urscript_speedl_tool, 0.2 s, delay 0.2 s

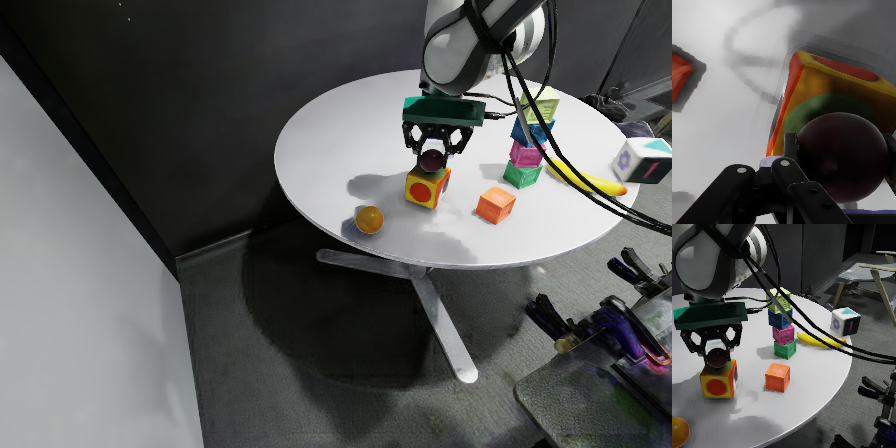R 176 438 603, 0 100 1, -94 0 33, 53. Camera 540, -6 71 70, 100 9 0

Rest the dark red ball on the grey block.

speedl(in_tool([-0.190, -0.003, -0.022, -0.01, -0.02, -1.07]), a=5)
rq_move(220)
